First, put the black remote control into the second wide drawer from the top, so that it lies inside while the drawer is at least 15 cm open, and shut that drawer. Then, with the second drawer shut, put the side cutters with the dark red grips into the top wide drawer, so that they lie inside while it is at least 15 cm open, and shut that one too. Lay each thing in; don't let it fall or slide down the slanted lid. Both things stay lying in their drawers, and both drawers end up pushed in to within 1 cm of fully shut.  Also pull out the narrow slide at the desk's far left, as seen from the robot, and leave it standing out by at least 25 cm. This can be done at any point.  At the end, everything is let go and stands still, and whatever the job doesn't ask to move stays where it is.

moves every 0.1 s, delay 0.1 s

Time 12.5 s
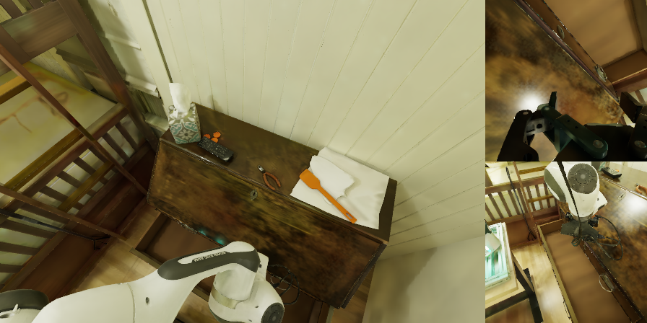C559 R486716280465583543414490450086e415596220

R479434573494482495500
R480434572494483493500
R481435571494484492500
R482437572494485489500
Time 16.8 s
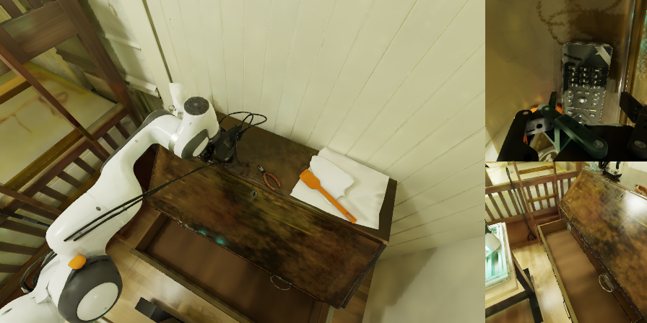C559 R473690371504598521448520417086e412631252

R498505510505500501500
R498503509505500501500
R498502508504500501500
R498501507504500501500
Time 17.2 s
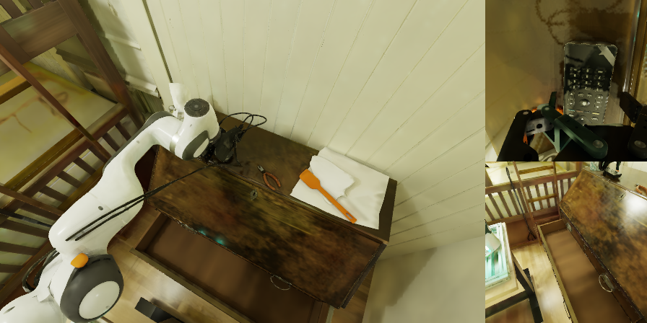C559 R473691372504597522448521417086e412632252

R498501507504500501500
R498501507504500501500
R499502505503500501500
R499502502
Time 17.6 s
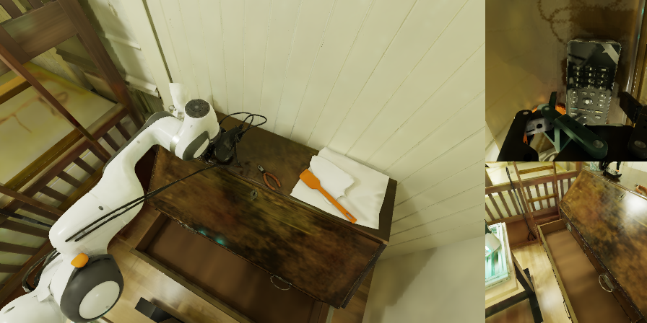C559 R473691373504597525447523418086e412632252

hold
hold
R499499499
R500498498
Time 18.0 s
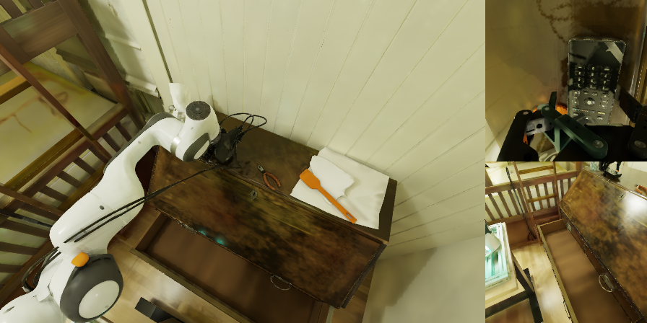C559 R473692374503597525447523418086e412632252

R500497498
R500497498
R500498498
R499498498
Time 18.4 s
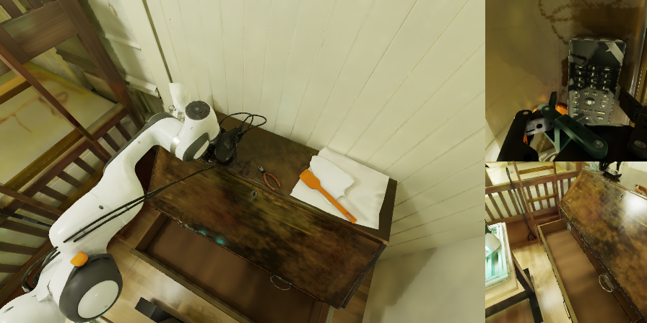C559 R473692374504597525448524418086e412631252

R499499498
R499499499
hold
hold
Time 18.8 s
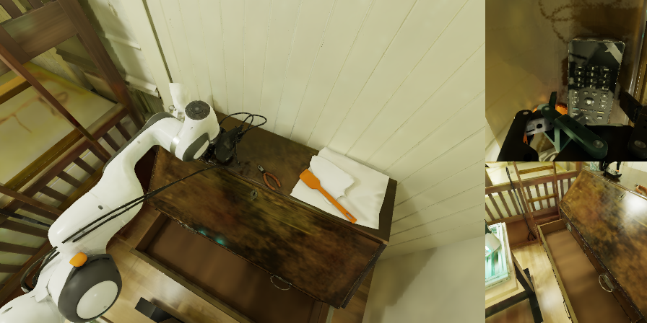C559 R473692374504597525448524418086e411631252

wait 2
R499500499500500500460
R499500499500500500460
R499500499500500500460
R500500500500500500460
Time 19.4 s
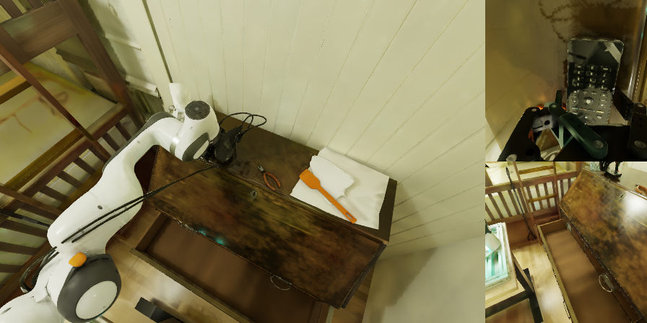C559 R473691373504597525448523418063e411631252

R501501500500500500460
R501502500500500500460
R499491496500500500460
R498481492500500500460
